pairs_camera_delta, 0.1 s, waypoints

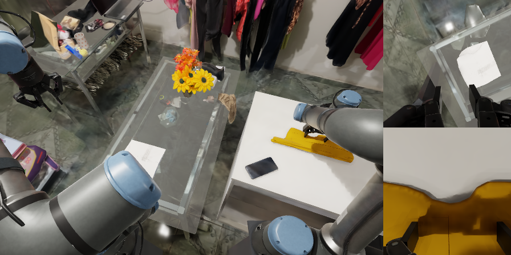R 627 58 1086, 2 56 83, 94 28 -21, 87. L -456 -76 699, 2 57 82, 65 -63 42, 36. Camera 1031, -2 -56 -83

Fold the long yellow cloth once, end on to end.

R: position x=+0 y=+2 z=+2 rotation rx=+0.0 ry=-0.2 rz=-0.4 grip=+1 | L: position x=+1 y=+0 z=-1 rotation rx=+0.4 ry=-0.4 rz=-0.3 grip=-1
